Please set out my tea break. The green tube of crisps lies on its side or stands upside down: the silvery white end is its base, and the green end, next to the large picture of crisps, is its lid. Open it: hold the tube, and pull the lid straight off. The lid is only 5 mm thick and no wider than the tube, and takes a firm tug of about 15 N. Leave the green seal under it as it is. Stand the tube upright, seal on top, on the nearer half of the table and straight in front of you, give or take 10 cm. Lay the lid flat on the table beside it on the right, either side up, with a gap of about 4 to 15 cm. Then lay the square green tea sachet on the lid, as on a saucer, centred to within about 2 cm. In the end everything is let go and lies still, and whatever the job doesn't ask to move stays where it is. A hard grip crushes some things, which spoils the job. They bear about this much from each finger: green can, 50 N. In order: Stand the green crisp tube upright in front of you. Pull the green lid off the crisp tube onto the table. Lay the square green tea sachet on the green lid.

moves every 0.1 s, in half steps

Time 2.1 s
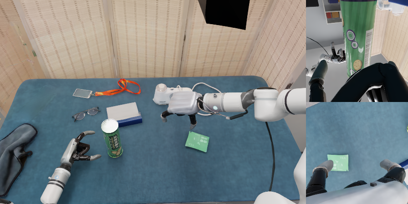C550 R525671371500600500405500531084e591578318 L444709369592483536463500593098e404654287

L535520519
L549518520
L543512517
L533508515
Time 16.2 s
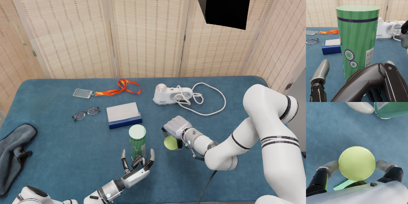C550 R523709371500600500445500583065e570606335 L487705358497517599600500504093e418661296

R527614492502526500490 L460484425
R519600493500518500490 L435476437
R510574495500510500490 L422472452
R505554492 L427474458
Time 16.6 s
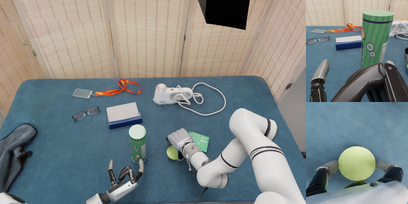C550 R527726371500600501455499589065e568626334 L475700346497518598600499503093e408656290

R500536496 L444480471
R500530494 L458486479
R500518494 L479492488
R500508496 L492498495
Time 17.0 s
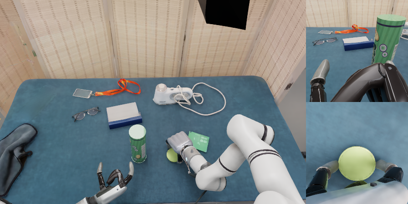C550 R527731371500600501455499589065e567630333 L468698342496518598600500504093e403652288

R500504498
R500504498
R500504496
R500504496
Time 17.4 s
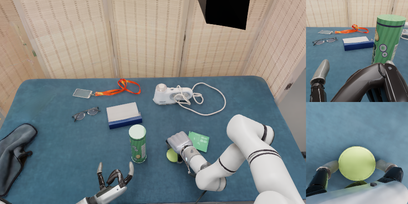C550 R527731371500600501455499589065e567630333 L468698342496518598600500504093e403652288

hold
hold
hold
hold
R500500500500500500515
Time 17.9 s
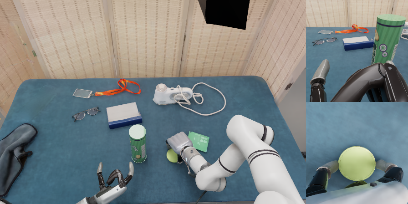C550 R527731371500600500455500589065e567630333 L468698342496518598600500504093e403652288

R500500500500500500515
R500500500500500500514
R500500500500500500505
hold
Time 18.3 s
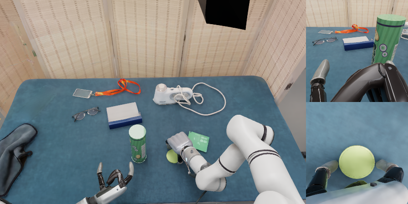C550 R527731371500600500455500589070e567630333 L468698342496518598600500504093e403652288

hold
hold
R500476500500500500516
R500452500500500500516
R517442519499514508519
